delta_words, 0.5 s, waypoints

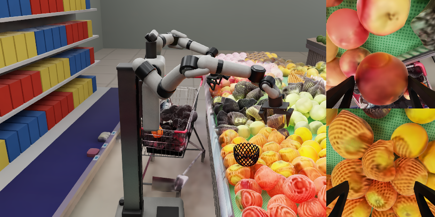R 502 525 1251, 20 98 6, 83 -13 -55, 89. L 356 575 2010, 15 97 18, -57 24 -78, 70. Base. Camera 628, 0 34 94, 100 0 0

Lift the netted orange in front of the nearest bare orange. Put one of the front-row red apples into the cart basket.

R left 1 down 15 near 1 tipleft 1 open 1 L right 3 up 5 near 6 cw 1 close 10
